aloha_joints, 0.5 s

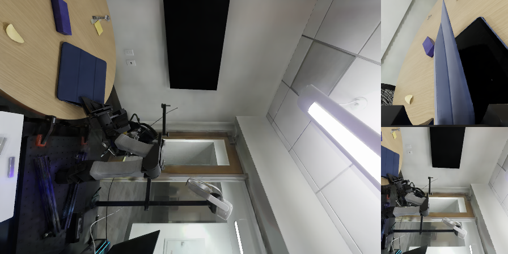R joints -38 93 26 32 -50 24, 323 -74 59, 88 27 -38, -11 -67 -73, 34. Camera 151 629 532, 7 -100 3, 1 3 100
[-0.664, 1.631, 0.450, 0.556, -0.865, 0.417, 0.45]

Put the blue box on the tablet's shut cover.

[-0.824, 1.714, 0.440, 0.572, -1.062, 0.294, 0.49]
